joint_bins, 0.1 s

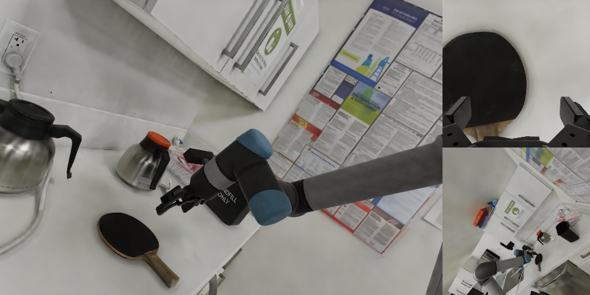R joints -173 -72 124 -163 -92 -8, 539 191 116, 36 2 -93, 23 -97 7, 85. Camera 52 648 430, 70 -69 -16, -52 -66 55

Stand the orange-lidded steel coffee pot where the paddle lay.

128 141 122 98 122 135 255
